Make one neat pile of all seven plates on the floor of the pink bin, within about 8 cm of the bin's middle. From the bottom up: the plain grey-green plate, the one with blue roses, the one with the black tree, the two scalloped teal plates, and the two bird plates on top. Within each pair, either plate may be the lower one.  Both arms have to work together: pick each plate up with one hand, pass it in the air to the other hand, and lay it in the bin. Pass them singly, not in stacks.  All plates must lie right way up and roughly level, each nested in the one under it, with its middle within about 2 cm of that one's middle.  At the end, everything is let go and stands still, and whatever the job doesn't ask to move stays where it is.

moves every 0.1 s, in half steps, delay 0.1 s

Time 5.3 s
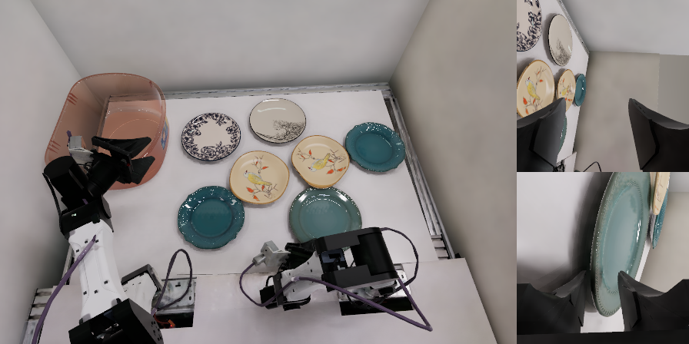C561 R542732317510546588522412543032 L432662356535521591516403516065

R500516500493506510493
R502516500493506510494
R506512500494506506500
R506512500494506506500
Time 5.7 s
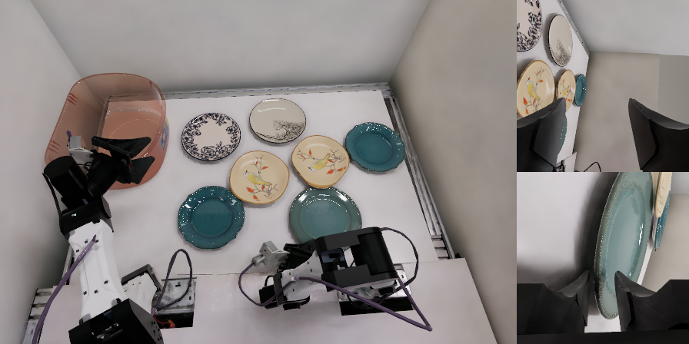C561 R541733317509546588524413543024 L432662356535521591516403516065

R504510498494506506500
R504510494494504504477
R502510494494504502477
R502504494496502500485
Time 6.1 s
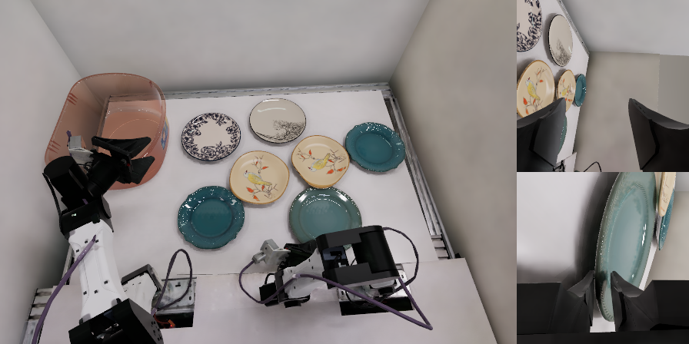C561 R542733317509547588525414544011 L432662356535521591516403516065

R502506494496502502490
R502506494496502502490
R502506494496502502490
R502504494
R500504496
R502492494 L512502497
R502482494 L525504494
R503450490 L561510485
R503422488 L594514477498500496500
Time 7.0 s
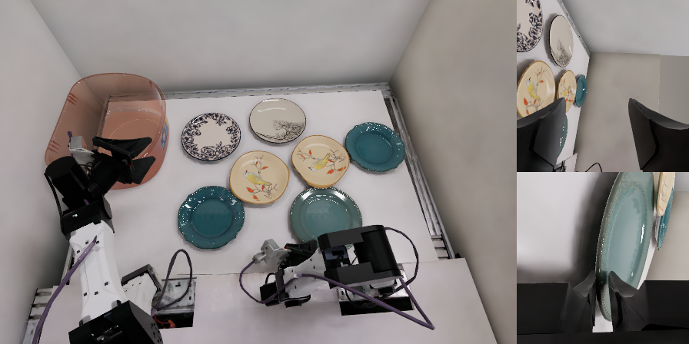C561 R542732317509549587527415545011 L434663355535521591517403516065

R503392490 L619516471
R500370494 L618516473498492494500
R496354498504498494493 L598520481496486494500
R496344502507496492495 L577522492494480494500
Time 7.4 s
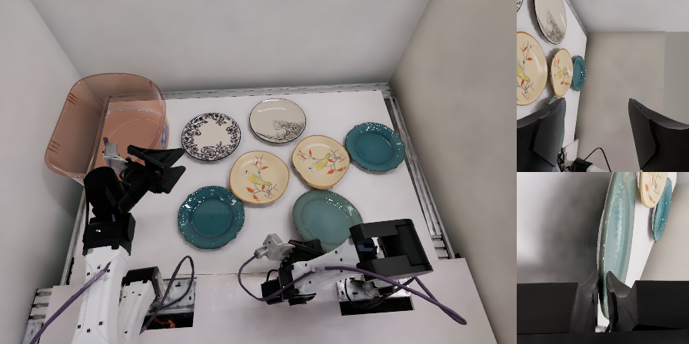C561 R542719315510554584533419548005 L459664347545519587519402512065

R497342512511488487500 L538516505494476496500
R504336530522478478500 L517514513494476496500
R504346556534462468500 L493504516498478498500
R498358574541450463496 L487502515500482498500
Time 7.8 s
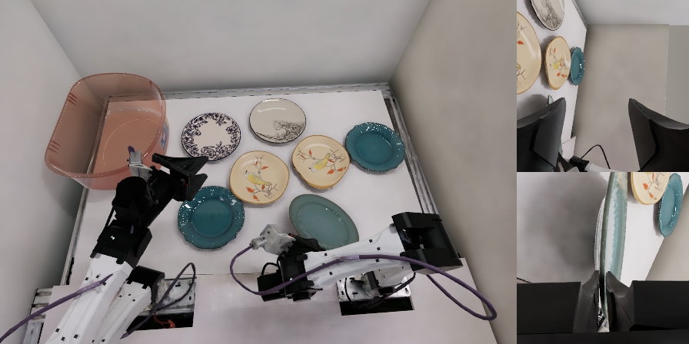C561 R538705312505562578543428554005 L466666346540521589517403515065

R481374593551436466496 L491500509500488498500
R464384610558430470496 L496500506500492496500
R453390621568426475496 L498500504
R445392620572428477496
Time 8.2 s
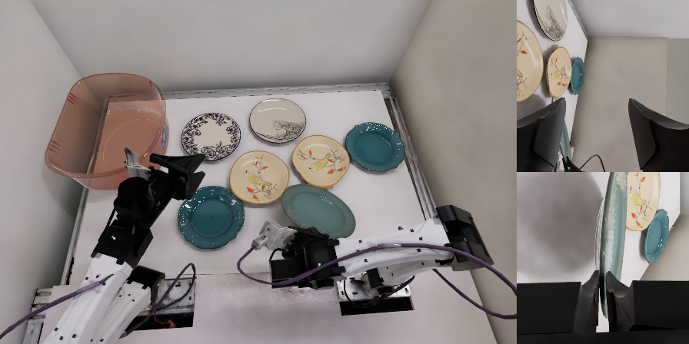C561 R536699319484562577526427563005 L464666347536521591516403516065

R437390624576430482496
R430384625577430490496 L502494500
R426380627573428493496 L502492500
R420378624570426499496 L502492500
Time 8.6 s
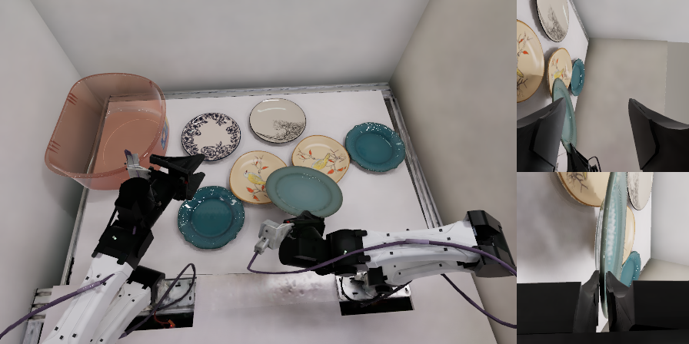C561 R530697329465553577506419558005 L464667347535522591515403518065

R413374622568422503496 L502492502
R407368617566420509496 L500494500
R402362607565420513496 L500496500
R397358591563422519496 L500498500
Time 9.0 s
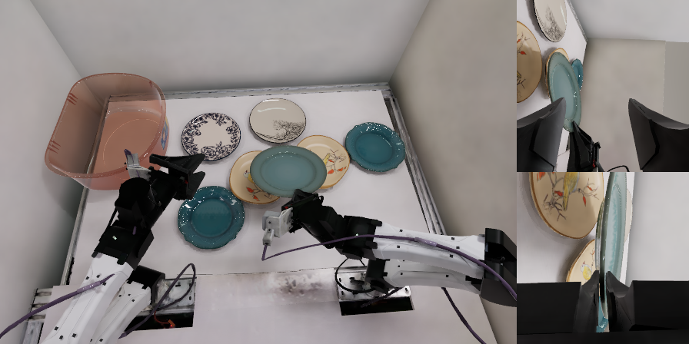C561 R525694345443547567488414549005 L464666347535521591515402516065

R398362575559428520496
R405366565556434522496
R420358556554448526496
R426340553556462530496
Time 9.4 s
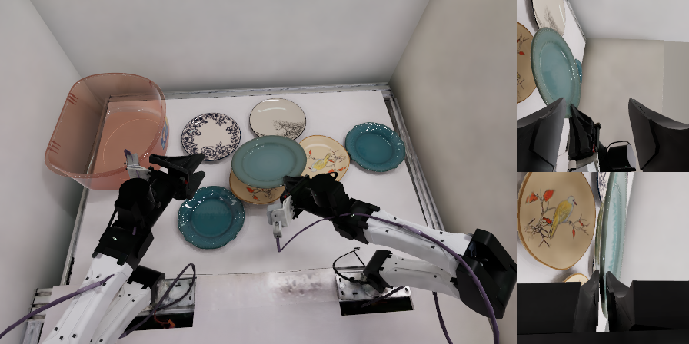C561 R517698351426547547473414544005 L464666347535520591515402516065

R436328547560476533496
R446328546560486535496
R458338547556494532496
R468350548552500530496
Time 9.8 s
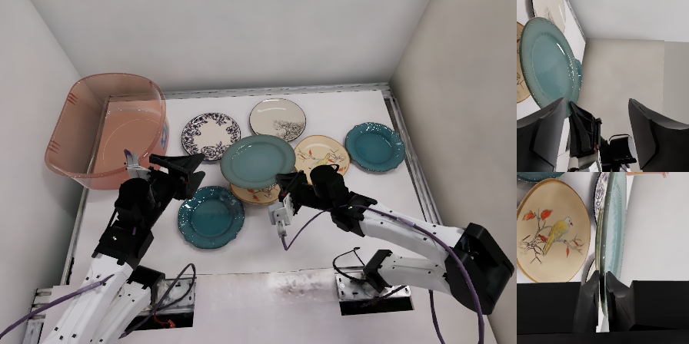C561 R513694351419543539472412538005 L464666347535520591515402516065

R472356550550504528496
R474356552550504526496
R474360550550504526496
R479374543544504525496
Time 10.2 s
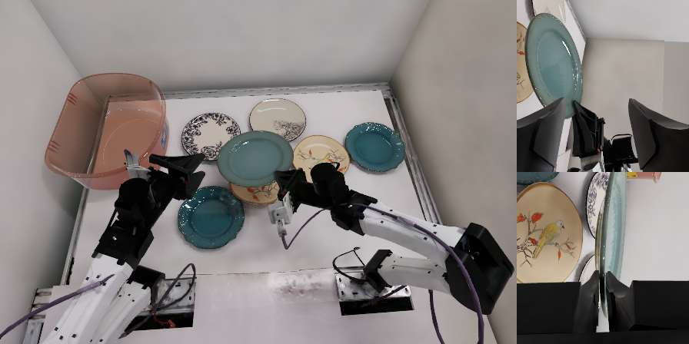C561 R511689353417538541474409532005 L464666347535520591515402516065

R486400531536504523496
R491434519525504518496
R495458512515504513496
R496472506509502511496
